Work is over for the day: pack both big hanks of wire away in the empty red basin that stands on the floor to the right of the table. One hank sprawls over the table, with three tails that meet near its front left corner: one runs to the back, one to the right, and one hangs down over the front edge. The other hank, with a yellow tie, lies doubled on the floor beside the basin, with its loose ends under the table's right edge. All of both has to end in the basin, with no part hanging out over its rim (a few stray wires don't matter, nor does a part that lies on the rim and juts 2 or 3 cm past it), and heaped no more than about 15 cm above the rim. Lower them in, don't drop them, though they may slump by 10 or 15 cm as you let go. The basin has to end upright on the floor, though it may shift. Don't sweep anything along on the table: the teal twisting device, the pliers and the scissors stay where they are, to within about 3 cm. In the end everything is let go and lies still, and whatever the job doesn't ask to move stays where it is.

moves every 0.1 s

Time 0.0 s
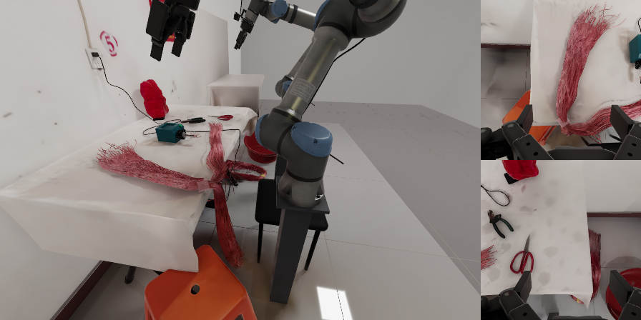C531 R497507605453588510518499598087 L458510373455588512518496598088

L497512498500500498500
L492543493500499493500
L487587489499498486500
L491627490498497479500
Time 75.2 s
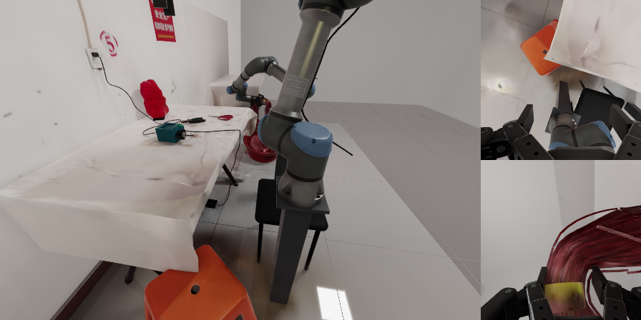C531 R573627751598519509480597515053 L468491359501600500485500599087

R496515490
R496516490
R496517489
R497517489500500500490
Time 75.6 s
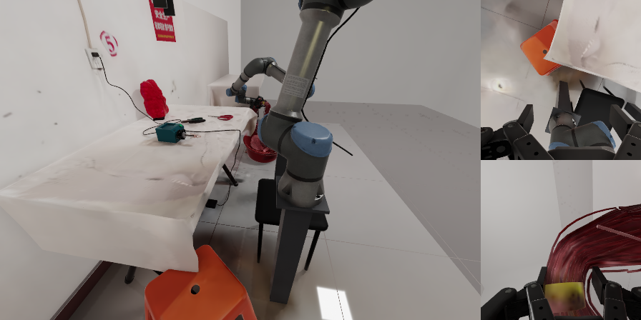C531 R571632748598519509480597516053 L468491359501600500485500599087

R497517489
R497517490499499501490
R497517490
R497515490
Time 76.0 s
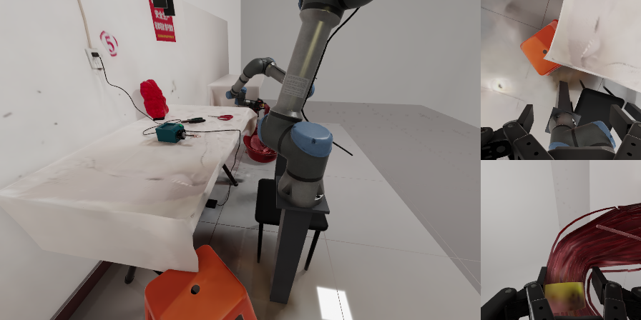C531 R570637745597520510479597515053 L468491359501600500485500599087

R496513491
R497516490
R497517490
R497517489499500501490
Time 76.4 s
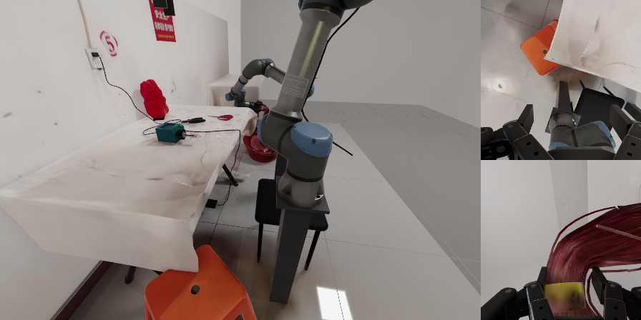C531 R568642742597520510478596515053 L468491359501600500485500599087

R497517489
R498517489
R497515491499500501490
R498515490
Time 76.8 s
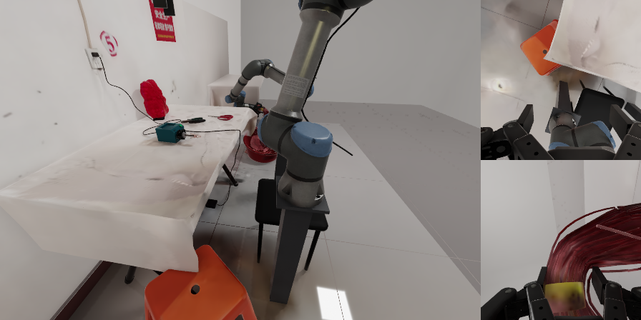C531 R567647739597522511477596514053 L468491359501600500485500599087

R497516491
R497516491499500501490
R498518490
R498516490
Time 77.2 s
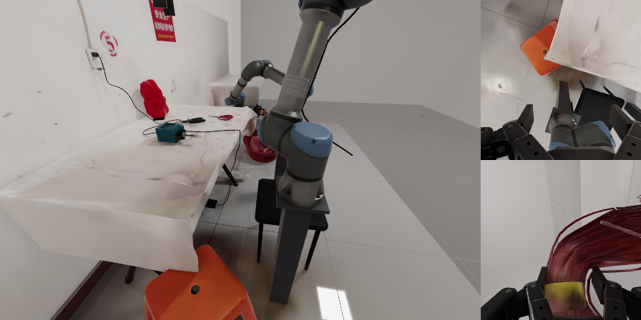C531 R566652736597523511476596513053 L468491359501600500485500599087

R497516490499500501490
R497517490
R498517490498499501490
R498514492
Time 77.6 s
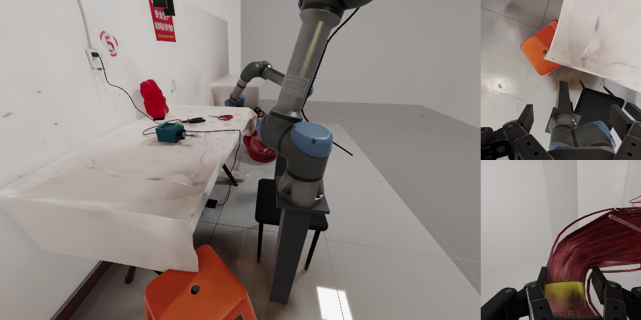C531 R565657734596524512474596512053 L468491359501600500485500599087

R499513492
R498512493499500501490
R499512493
R499511493
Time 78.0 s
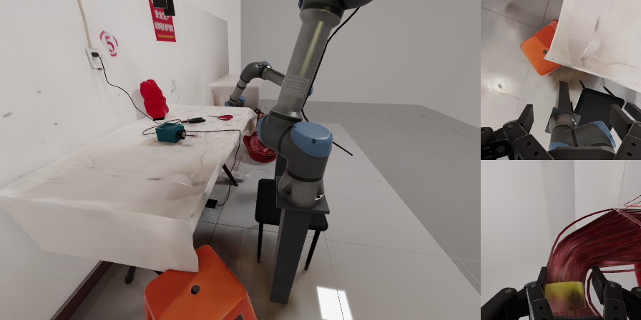C531 R564660732596526512473596511053 L468491359501600500485500599087

R499510494
R499510493
R500509494499500501490
R500508495
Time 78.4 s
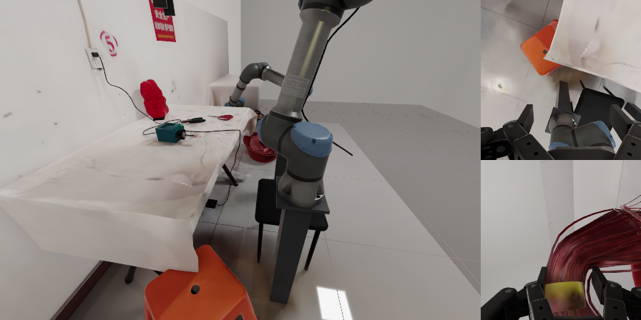C531 R563663730596526512473596511053 L468491359501600500485500599087

R500507495
R499505496
R499506496
R500505497
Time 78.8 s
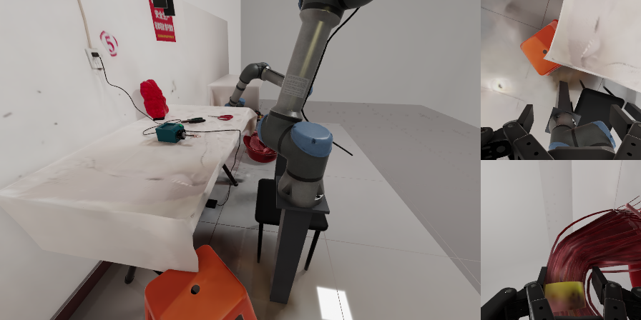C531 R563665729596527512472595510053 L468491359501600500485500599087

R500505497
R500504497
R500505496
R500505497
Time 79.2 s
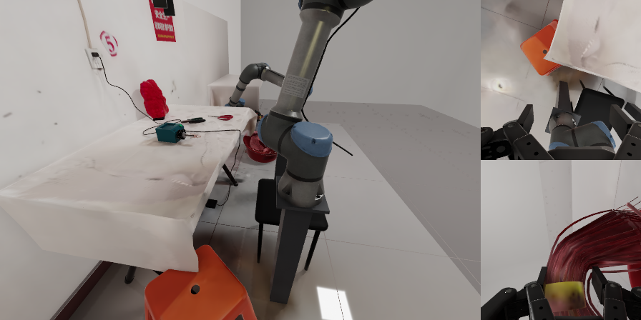C531 R563665729596527512472595510053 L468491359501600500485500599087

R500505496
R500505497499500501490
R500505497
R500504497
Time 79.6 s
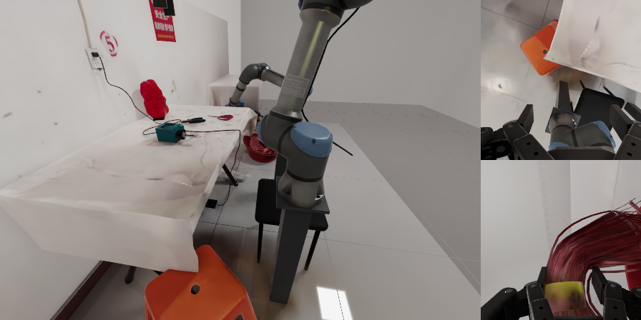C531 R562667729595527513471595510053 L468491359501600500485500599087

R500503497
R500503497
R500504497
R500505496
R500505496
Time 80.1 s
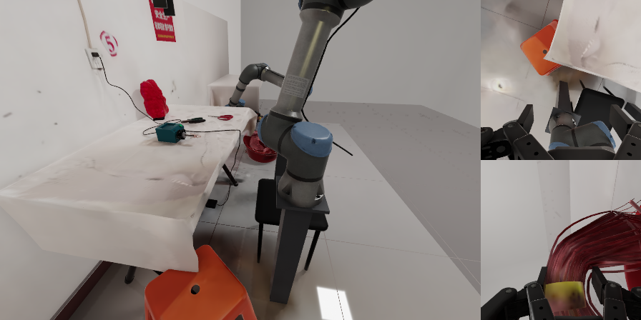C531 R562667728595528513471595510052 L468491359501600500485500599087

R501504497
R501503498
R501503498
R501502498
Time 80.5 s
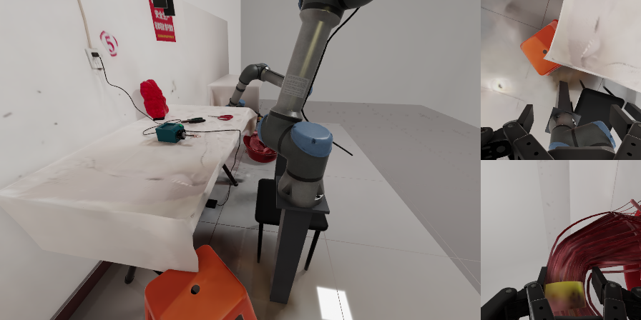C531 R562668727595528512471595510052 L468491359501600500485500599087

hold
hold
hold
R502506502500498502520
R503511504499496503520
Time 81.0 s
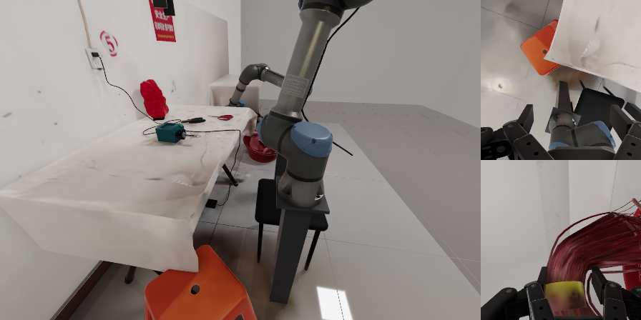C531 R563670727595529513470595509055 L468491359501600500485500599087

R504515506499495504520
R502508505500497502513
R503509505500497502500
R504511505500496502500
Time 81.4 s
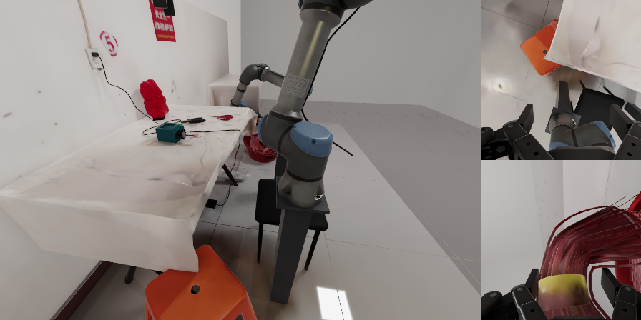C531 R563674729593532517466594507072 L468491359501600500485500599087

R505515506499495503500
R505515506499495503500
R505515506499496504500
R505512505499497503500
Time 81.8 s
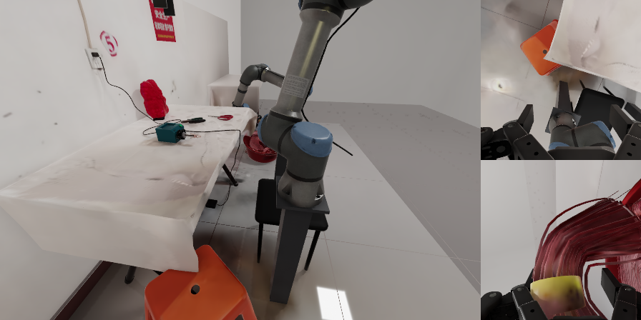C531 R565678731591536522463593504072 L468491359501600500485500599087

R505512505499496503500
R506512506499496503500
R507514508499495503500
R507514508500495503500
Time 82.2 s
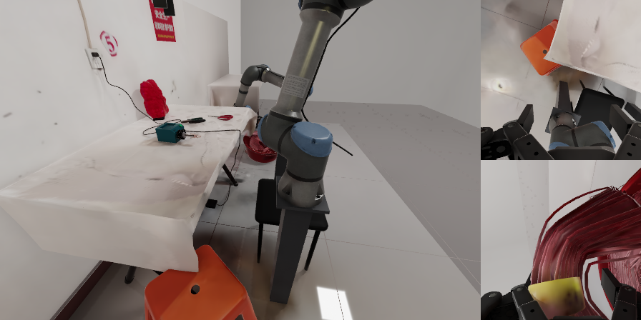C531 R566683734588540527458591501072 L468491359501600500485500599087

R507515508499495503500
R507514507499495504500
R507513508499496503500
R507512508500496503500
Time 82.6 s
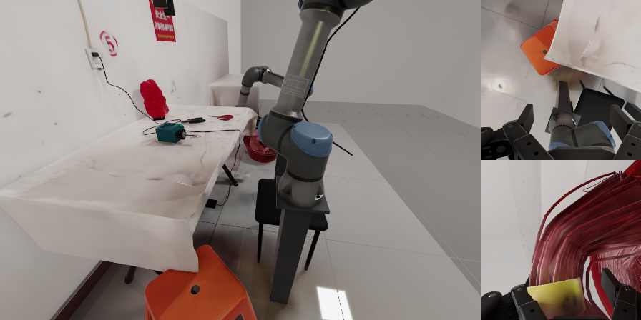C531 R568687736584544531455589498072 L468491359501600500485500599087

R508512509500496503500
R508512510499495504500
R509512510499495503500
R508512510499495503500
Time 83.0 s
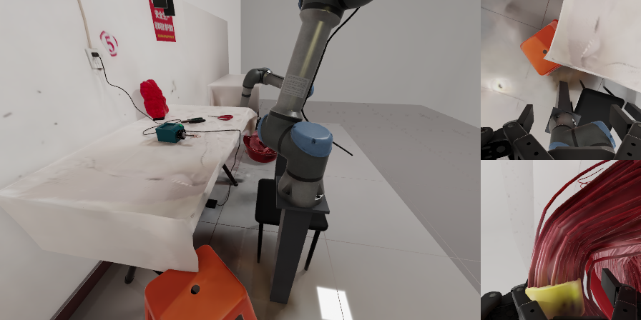C531 R571692740580548536451587494072 L468491359501600500485500599087

R509512510500495503500
R509512509499495504500
R510512509499496503500
R509513509498497503500
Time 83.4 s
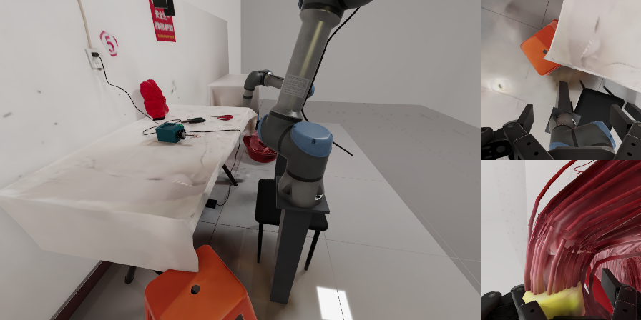C531 R573695745576551541447585491072 L468491359501600500485500599087

R509513510499497503500
R509512510499496504500
R509512510499496504500
R509513510498496504500
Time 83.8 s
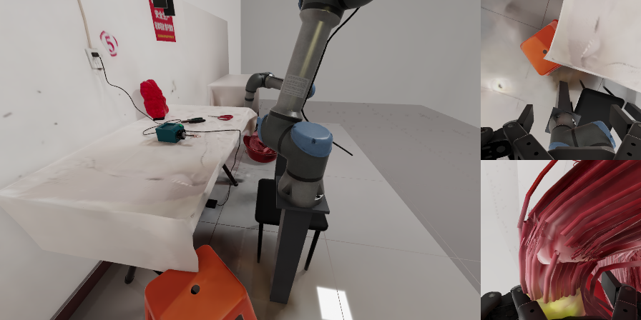C531 R575699749571555544444582488073 L468491359501600500485500599087

R509513510498496504500
R508511507499497503500
R507511506499498502500
R507512507498498502500
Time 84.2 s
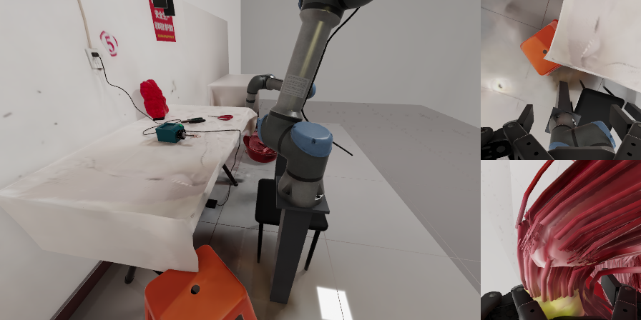C531 R577702753567557547442580485072 L468491359501600500485500599087

R508514509497497503500
R509514509497497504500
R509514509497497504500
R508513510498497503500
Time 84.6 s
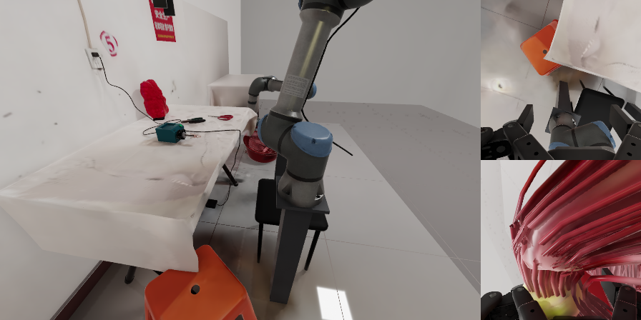C531 R580706756563562547439577481072 L468491359501600500485500599087

R507512511498497503500
R505509508499498502500
R506509508498499503500
R505510509498499503500
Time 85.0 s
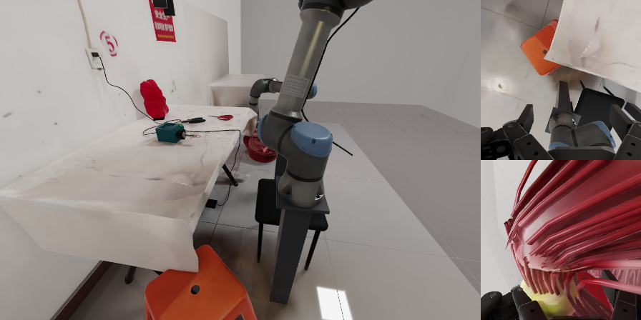C531 R582709760560565548437574478072 L468491359501600500485500599087

R507512512497498503500
R506512511497498503500
R506510512497498503500
R505510512498499504500
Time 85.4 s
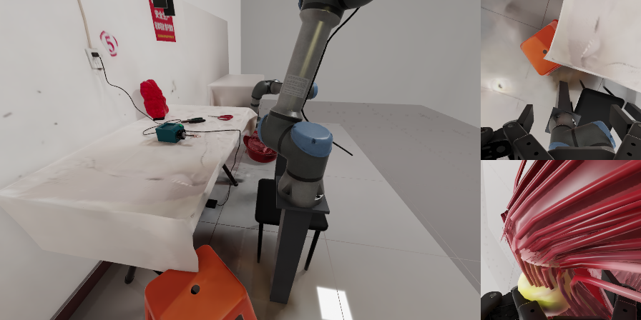C531 R584713764556569546435571474072 L468491359501600500485500599087

R505510513498498503500
R504508510498499502500
R504508510497499502500
R504509509496499503500
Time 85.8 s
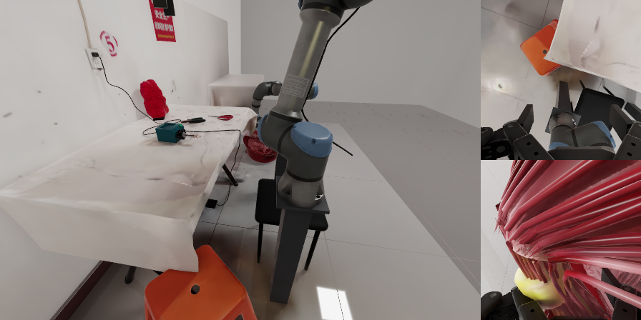C531 R586717767553572545433568470072 L468491359501600500485500599087

R505511511496499504500
R505512510496499503500
R505512511496500503500
R504512511496499503500
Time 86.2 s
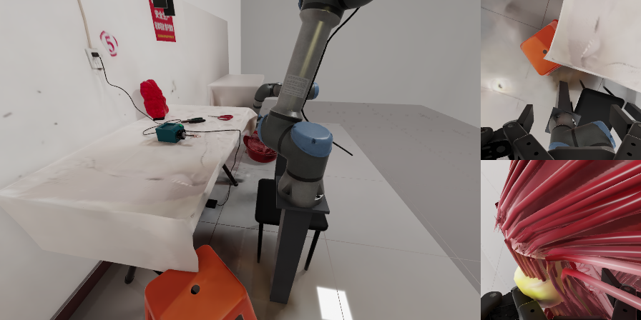C531 R588720770550576542431564467072 L468491359501600500485500599087

R504511512496499503500
R503509509497499502500
R503509508496500503500
R502510508496500503500
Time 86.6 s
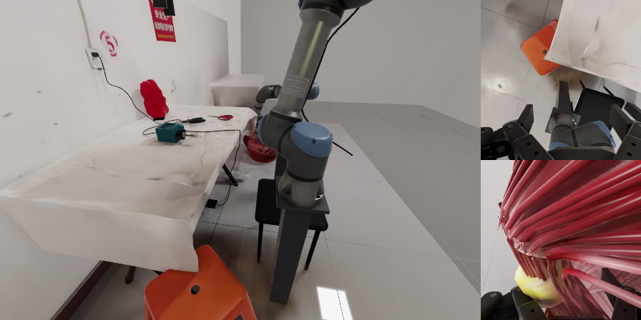C531 R589724774547580538429560463072 L468491359501600500485500599087

R503512509495500503500
R503512509495500502500
R502511508495500503500
R502509507496500503500
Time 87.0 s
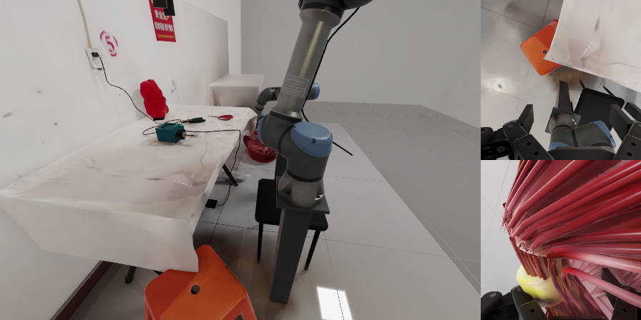C531 R591728776545583533427556460072 L468491359501600500485500599087

R502508506497500502500
R501506505497500501500
R501506505497500501500
R501506504497500502500
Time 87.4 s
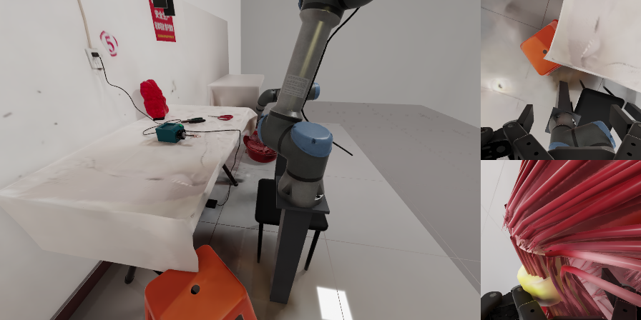C531 R591731778543585530426552457072 L468491359501600500485500599087

R501506504497500502500
R501505504
R501504504498500501500
R501504503498500501500
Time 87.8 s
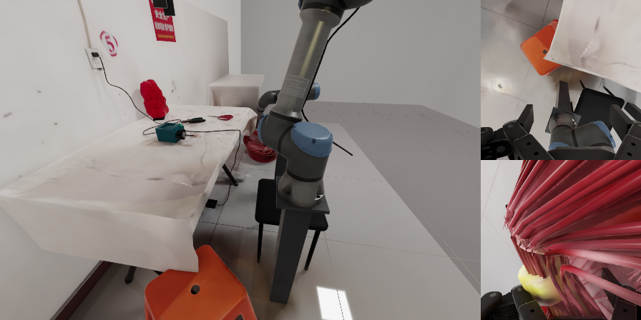C531 R592733780542587527425550456072 L468491359501600500485500599087

R500504503
R500503502498500501500
R500503502
R500503502
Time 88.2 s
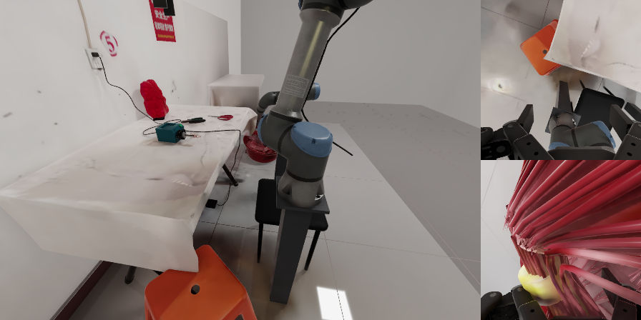C531 R592734780541588525425548455072 L468491359501600500485500599087

R501503503499500500500
R500502502
R500501501498500501500
R500501501
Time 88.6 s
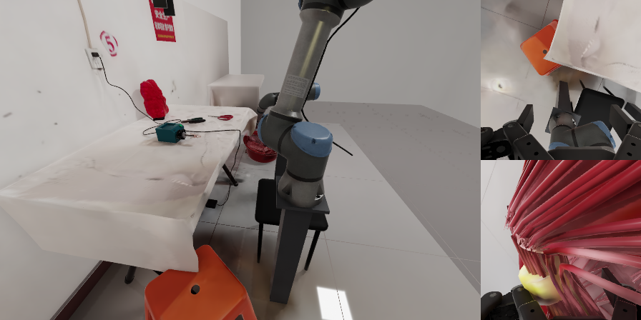C531 R592735781541588524425547454072 L468491359501600500485500599087

R500501502
R501502503
R500502502499500500500
R500502502
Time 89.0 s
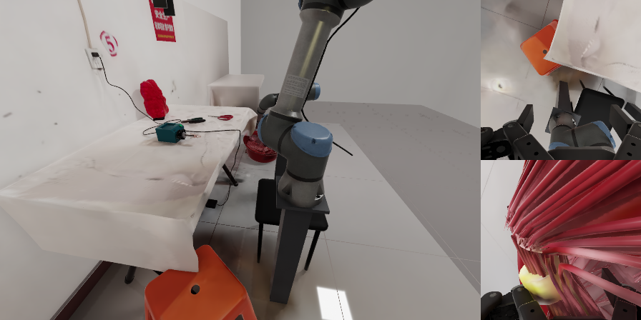C531 R593736781540589523424546454072 L468491359501600500485500599087

R500502502498500501500
R501502502
R501502502
hold
